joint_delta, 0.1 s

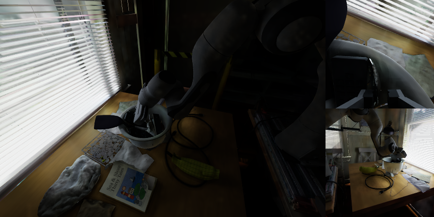R joints 9 52 -13 -99 -29 187 62, 745 13 160, 59 -8 -80, 21 -95 25, 15. Camera 484 485 607, 19 -75 -63, -97 -26 1

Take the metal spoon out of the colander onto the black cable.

R495513505515502498499501
